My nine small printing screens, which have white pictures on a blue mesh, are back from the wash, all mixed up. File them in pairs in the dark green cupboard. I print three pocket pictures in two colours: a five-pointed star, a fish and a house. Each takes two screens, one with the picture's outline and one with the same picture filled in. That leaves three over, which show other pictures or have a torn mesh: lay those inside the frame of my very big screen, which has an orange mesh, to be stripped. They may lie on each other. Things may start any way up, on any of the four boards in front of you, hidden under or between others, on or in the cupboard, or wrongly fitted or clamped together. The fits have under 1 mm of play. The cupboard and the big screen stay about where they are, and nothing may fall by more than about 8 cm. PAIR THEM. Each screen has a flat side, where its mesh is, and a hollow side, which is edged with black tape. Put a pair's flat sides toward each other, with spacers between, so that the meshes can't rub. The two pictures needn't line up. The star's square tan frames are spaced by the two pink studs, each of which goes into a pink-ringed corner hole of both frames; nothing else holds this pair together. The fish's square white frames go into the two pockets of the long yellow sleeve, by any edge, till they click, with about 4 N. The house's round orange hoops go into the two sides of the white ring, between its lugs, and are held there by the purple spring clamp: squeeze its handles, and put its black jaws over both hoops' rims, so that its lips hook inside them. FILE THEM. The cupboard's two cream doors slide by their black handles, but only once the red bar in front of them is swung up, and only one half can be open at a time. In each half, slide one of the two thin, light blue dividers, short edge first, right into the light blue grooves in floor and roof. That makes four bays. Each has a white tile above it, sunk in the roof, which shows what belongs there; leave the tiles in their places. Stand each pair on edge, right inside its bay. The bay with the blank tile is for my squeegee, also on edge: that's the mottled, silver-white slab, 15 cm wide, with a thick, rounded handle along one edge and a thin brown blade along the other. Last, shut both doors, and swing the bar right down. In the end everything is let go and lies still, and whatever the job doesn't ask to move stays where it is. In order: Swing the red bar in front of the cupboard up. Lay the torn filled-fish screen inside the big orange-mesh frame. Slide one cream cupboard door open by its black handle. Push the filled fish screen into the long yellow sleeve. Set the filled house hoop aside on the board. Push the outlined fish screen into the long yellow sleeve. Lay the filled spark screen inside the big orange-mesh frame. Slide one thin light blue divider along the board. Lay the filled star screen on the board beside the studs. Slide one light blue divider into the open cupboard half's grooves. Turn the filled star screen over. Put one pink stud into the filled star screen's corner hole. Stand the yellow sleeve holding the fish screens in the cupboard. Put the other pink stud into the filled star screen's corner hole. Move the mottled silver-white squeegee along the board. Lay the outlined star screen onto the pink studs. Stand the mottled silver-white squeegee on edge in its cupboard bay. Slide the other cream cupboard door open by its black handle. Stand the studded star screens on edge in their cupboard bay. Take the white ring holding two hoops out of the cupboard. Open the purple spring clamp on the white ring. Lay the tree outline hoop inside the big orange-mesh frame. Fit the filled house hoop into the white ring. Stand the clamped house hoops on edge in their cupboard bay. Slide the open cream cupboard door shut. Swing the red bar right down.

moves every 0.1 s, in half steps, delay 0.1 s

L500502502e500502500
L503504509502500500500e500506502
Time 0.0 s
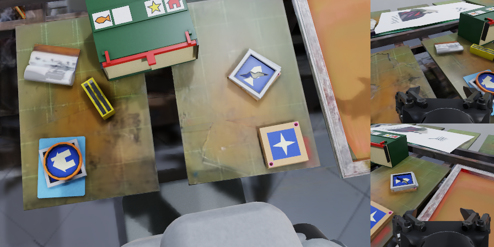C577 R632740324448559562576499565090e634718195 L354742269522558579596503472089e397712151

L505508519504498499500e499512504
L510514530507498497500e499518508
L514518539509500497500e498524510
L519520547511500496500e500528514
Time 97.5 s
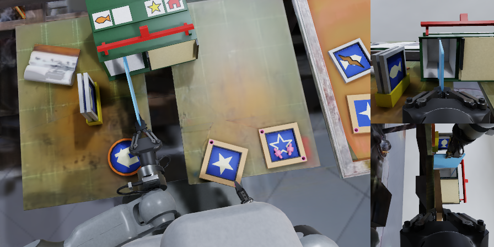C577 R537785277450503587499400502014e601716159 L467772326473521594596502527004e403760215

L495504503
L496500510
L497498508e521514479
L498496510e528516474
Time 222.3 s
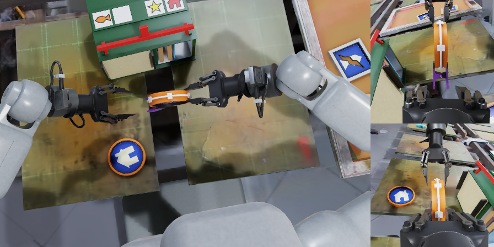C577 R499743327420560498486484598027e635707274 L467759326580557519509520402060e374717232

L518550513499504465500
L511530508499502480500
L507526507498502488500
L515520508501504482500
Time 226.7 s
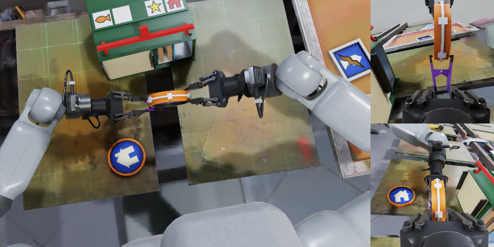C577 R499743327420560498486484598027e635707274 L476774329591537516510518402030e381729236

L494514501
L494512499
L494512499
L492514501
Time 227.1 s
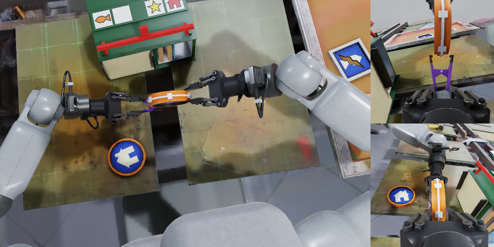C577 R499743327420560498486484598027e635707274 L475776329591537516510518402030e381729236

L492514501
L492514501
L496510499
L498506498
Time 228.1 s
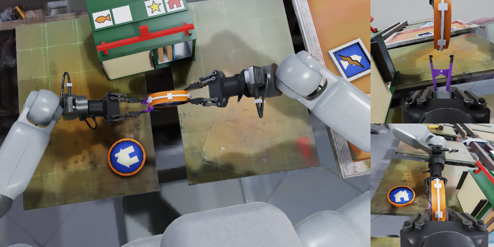C577 R499743327420560498486484598027e635707273 L473779329591537516510517402030e380729236

hold
R498502498495504505490 L478492497
R497506495492508511490 L457482493
R498516490485512516490 L427472491500500500490
R497520481479516521490 L411462488500504500490
R497530477472520526490 L391456485500506502490
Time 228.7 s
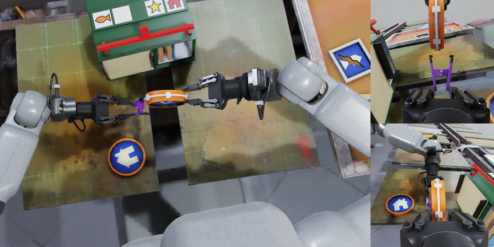C577 R497743327414551500494490599027e637707270 L464775326592537514508516402030e378726233

R496536473467522531490 L381450484500508502490
R501542468463524533490 L389456485498508502490e482452501
R506544462463526533490 L402460491498506502490e485454508
R508542459461524532490 L418470481500498502490
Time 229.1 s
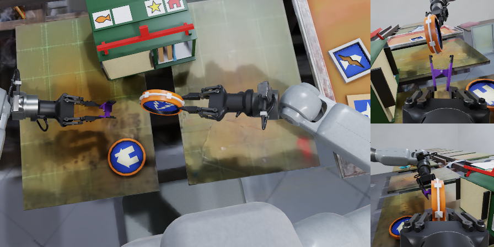C577 R495747322403525508512516598027e640705261 L440765321592538505500514401030e374718229

R509542455461522532490 L426470478504488501490
R515540454461524532490 L426468466504488501490
R518540446458522534490 L427464462504488499490
R525542441456520534490 L444472471502492498490e486458459
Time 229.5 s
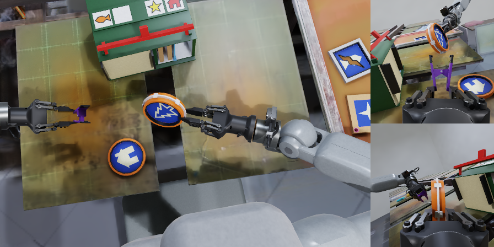C577 R497752315402502522521545587027e642705257 L424759315592537514508517402030e371711222

R530538438456520534490 L463484480502496500490e492466476
R539536429457520532490 L483494491
R544532424457520532490 L492496497
R557536418455518529490
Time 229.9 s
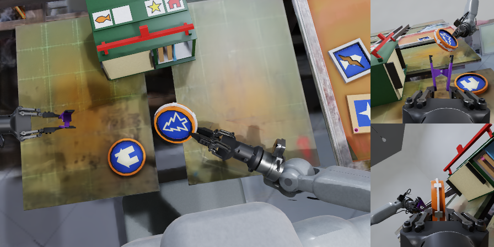C577 R504756306408488537518570569027e643706254 L420757312591537516510518402030e369706217

R568536415453518529490
R581542411452520525490
R587544408450520523490
R586554414451520519490
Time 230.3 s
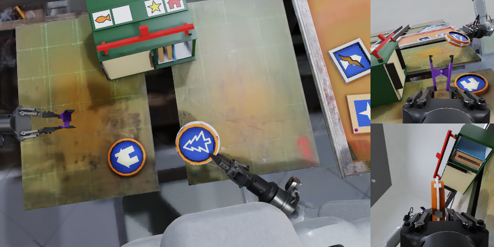C577 R519761291418483555509591540027e644705251 L420757312591537516510518402030e369706217

R583562422453520517490 Le498488502
R562560441461518514490 Le497486504
R539556457468516511490
R520542475478512509490
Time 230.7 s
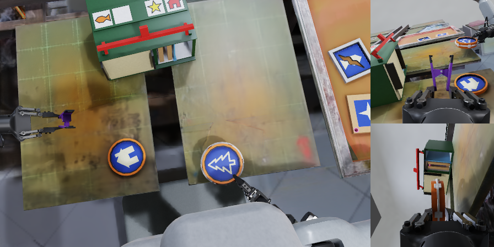C577 R535774278430494571500600509027e644707248 L420757312591537516510518402030e369705218

R509536483487508506490
R503532492493504503490
R499532494
R499518496
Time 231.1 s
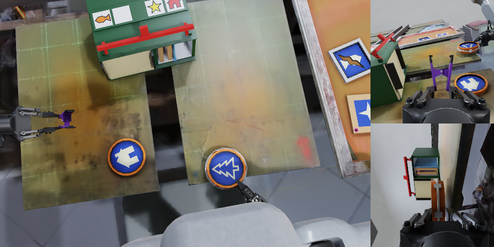C577 R537780276433497574498600503027e643712246 L420757312591537516510518402030e369705218

R498504500e502504488
Re502498490
hold
hold
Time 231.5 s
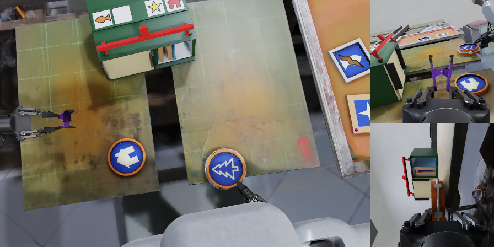C577 R537782276433497574498600503027e643713244 L420757312591537516510518402030e369704218

hold
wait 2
R500504500
R500508500
R500506500
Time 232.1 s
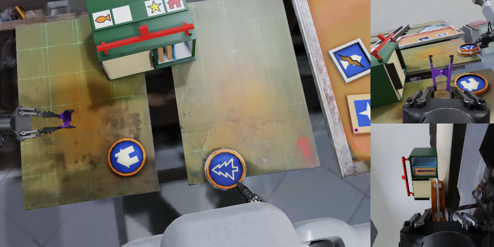C577 R537782276433497574498600502027e643714244 L420757312591537516510518402030e369704218

hold
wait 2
R502502500500500500524
R502502500500500500524
R500500500500500500520
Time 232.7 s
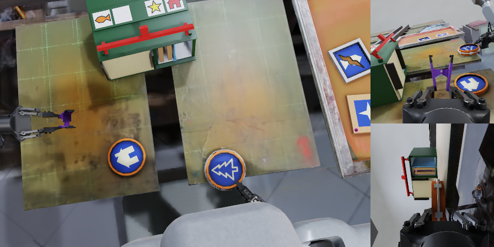C577 R537783276433497574498600502037e643714244 L420757312591537516510518402030e369704218

R500500500500500500506
hold
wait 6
R512500486
R525500471
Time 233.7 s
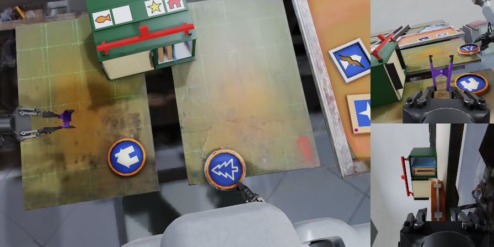C577 R537782276433496574497600503049e643714244 L420757312591537516510518402030e369704218

R527504468498496498500
R522504473501494496500
R511498479503486494500
R505494483503478494500e509458505
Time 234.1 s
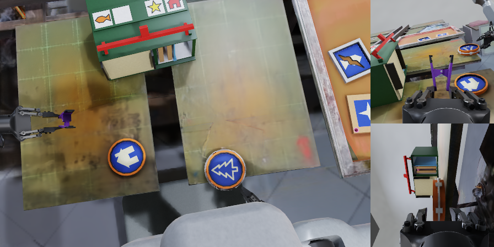C577 R540782270429496570498600504049e644710245 L420757312591537516510518402030e369704218

R502488488507468491500e509440518
R502486486510462487500
R502482486515454484500
R500476486517448484500
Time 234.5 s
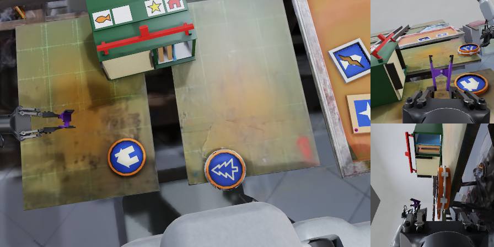C577 R539779266414497552501600508049e645700248 L420757312591537516510518402030e369704218

R501474492519446485500
R500474498521448485500
R498474502525450486500
R496472501526450488500
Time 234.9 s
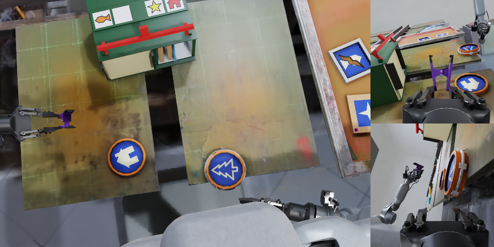C577 R538774261401501515505598522049e644685252 L420757312591537516510518402030e369704218

R495474509528452486500
R495476517530452487500
R494476527536456487500
R491478535540460488500
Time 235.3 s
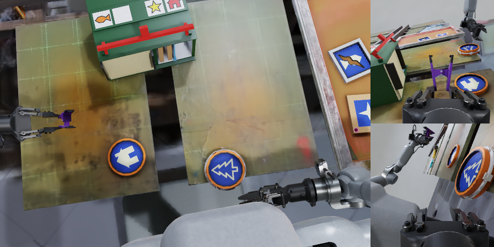C577 R537770261403511480502591541049e644677252 L420757312591537516510518402030e369704218

R489482547543468486500
R489486561547476485500
R491492573549486481500
R491498584554494480500e500476474
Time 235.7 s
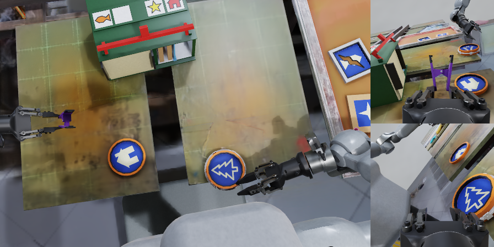C577 R536768273412534467501571570049e644673249 L420757312591537516510518402030e369704218

R493502584554498478500e500476472
R491502584554502478500
R491502569552496478500
R493502560552490478500
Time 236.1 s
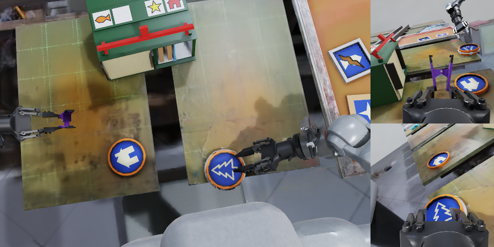C577 R535771290420558484509539592049e643670246 L420757312591537516510518402030e369704218

R492498541545484483500
R490494523538478488500
R492494515531480493500
R491492509525482496500
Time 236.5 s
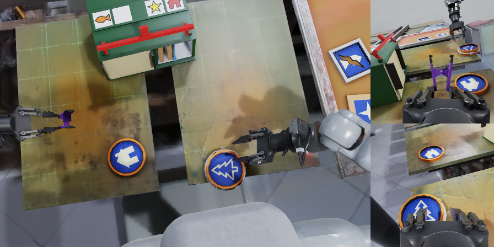C577 R534771296428569492499510599049e643668244 L420757312591537516510518402030e369704218

R495494503515488496500
R495494503509494497500
R496498501e503510494
Re503510494
